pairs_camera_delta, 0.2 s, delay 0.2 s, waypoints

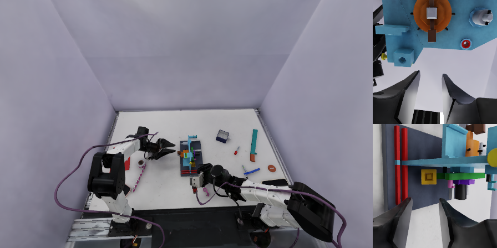R 73 249 811, -70 -7 71, -3 -99 -13, 37. L -77 139 820, 87 27 41, -5 -78 63, 32. Camera 878, 0 -62 -79

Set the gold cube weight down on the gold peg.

R: position x=+16 y=+2 z=-5 rotation rx=+1.8 ry=+6.9 rz=-1.6 grip=-14 | L: position x=+0 y=+0 z=+0 rotation rx=-0.2 ry=+0.4 rz=+0.0 grip=+1
